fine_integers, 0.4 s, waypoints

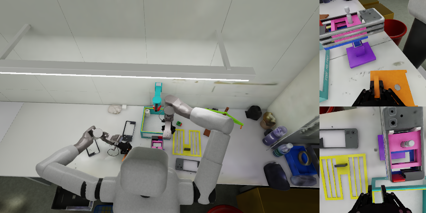R 383 -102 178, -21 -4 -98, 12 99 -6, 20. L 286 139 88, -28 -83 -48, -94 34 -4, 10. Camera -126 -46 1235, 57 1 -82, 3 -100 1
38276,-10227,17807,-1823,-29263,717,1977,28584,13880,8839,12229,-17950,7705,991

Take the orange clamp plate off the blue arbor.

35410,-8113,18607,-784,-29035,426,1976,28039,15364,4839,12137,-18049,7181,0
